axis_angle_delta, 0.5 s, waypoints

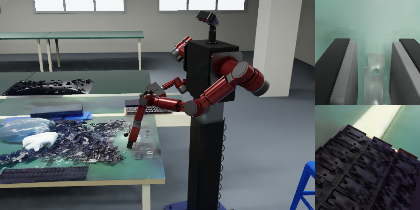R 280 -428 94, 91 2 -41, 14 -95 28, 78. L 530 78 16, 29 -10 -95, -35 -94 0, 15. Camera 953 1674 855, -33 -88 -34, -94 35 0

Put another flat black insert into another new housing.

left position: 0.0 0.0 0.0; rotation: -0.26 -0.91 -0.32 0.1; gripper: 0.4
